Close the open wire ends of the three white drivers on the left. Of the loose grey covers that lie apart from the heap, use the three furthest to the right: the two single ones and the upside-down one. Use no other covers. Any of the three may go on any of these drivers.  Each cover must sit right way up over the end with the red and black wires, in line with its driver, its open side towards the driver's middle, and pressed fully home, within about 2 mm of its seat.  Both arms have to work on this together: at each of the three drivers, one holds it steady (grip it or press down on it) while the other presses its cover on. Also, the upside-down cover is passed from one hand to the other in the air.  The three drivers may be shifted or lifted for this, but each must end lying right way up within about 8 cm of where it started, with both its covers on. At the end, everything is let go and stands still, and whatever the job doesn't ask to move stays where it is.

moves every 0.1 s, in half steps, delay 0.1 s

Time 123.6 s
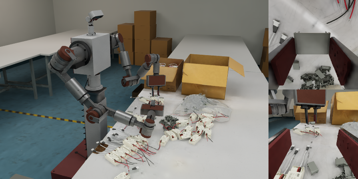C520 R533684672517500599599502483055e444675622 L541698742497600496590505542039e496679783

L474520575535446515490
L472524587521460509490
L467530589507478502490
L462532587499492496490
L468526563e447528519
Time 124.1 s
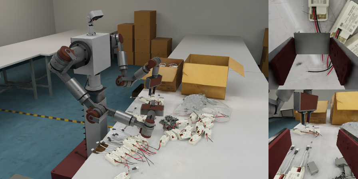C520 R533684672517500599599502483055e444675622 L533705765489599510572501569039e484681775

L476516539499500498490e453512494
L487520516
L497526503
L500528500
L500528500e478504498
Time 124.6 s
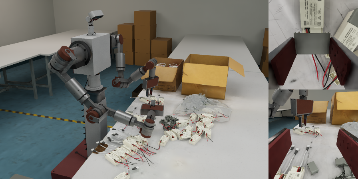C520 R533684672517500599599502483055e444675622 L530711770490599510572500569039e476685777

L500516500e485500493
L497504499
hold
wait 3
L499504498
L499508496
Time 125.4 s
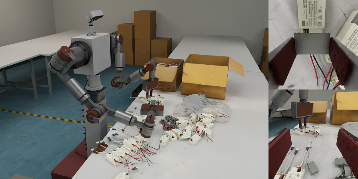C520 R533684672517500599599502483055e444675622 L530713770490599510572500569039e474685777

L499512496
L499516498
L500520500
L500524500
L498516501
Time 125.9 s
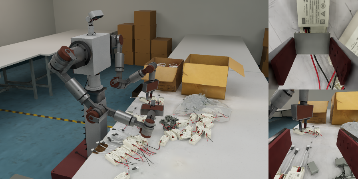C520 R533684672517500599599502483055e444675622 L530717769490599510572500569039e472686778

L498504501
hold
hold
L498500505500504500490
L495502510
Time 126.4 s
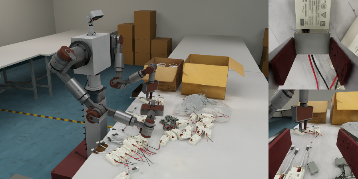C520 R533684672517500599599502483055e444675622 L530718770490599510573500569039e471686779

L496506508
L498508501
L500504500500502500515
L500502500500502500515
L494500507500500500509
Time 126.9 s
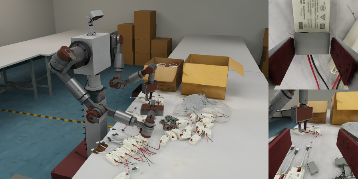C520 R533684672517500599599502483055e444675622 L529719771490599510573500568054e470687780

L488496515
L477498525501500502500
L469500533503500503500e475506507
L471510532e471508508
L474520529503500501500
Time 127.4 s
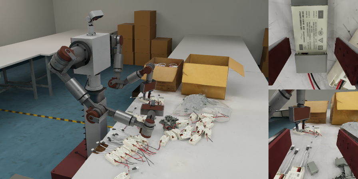C520 R533684672517500599599502483055e444675622 L523720777489599512574500568054e466689782

L482520520
L488520509
L495512504501500502460
L498502501501500502460
L500500500500500500461
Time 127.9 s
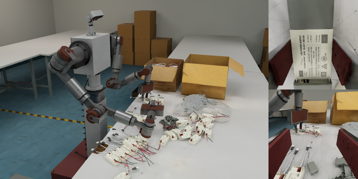C520 R533684672517500599599502483055e444675622 L521724780488599513574500568040e462690785

L500500500500500500461
L500500500500500500461
hold
R501500515494502500468 L500490500
R504498528488504502468 L500480500
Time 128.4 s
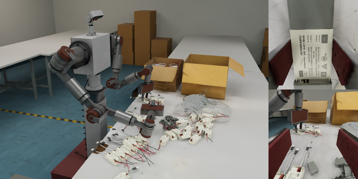C520 R534684673518502598598501482036e443676624 L520723780488598513574500568039e463690784

R509502559478506504487 L506464493
R511504583470508505500 L512450487500502500490
R511512600466510506500 L531452469500518500490
R514520608462512507500 L549460452500532500490
R515522612460512508500 L561470439500554500490
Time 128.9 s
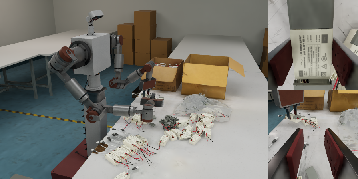C520 R537686695525531592596502473024e440679634 L527712773489598514582501558039e473687781

R515524612462510507500 L570478429500574500490
R517524609469508507500 L571482427499580498490
R519524608473508508500e529476538 L569482428499582498490
R519522597482504504500e527476528 L558486432502574499490e584476526
R520522584491500499500 L550490435502564499490e581474528
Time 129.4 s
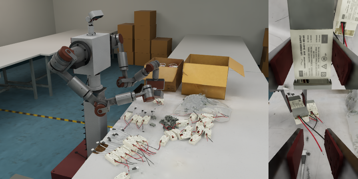C520 R541693722528555578594501466024e444676646 L542708755500598517600501493039e490682781

R515518565 L534494453502544499490
R512512549 L520496467499524498490
R508508529e514490493 L509500484500510500490
R506504515e514494480 Le525494521
R504502505 Le521496522
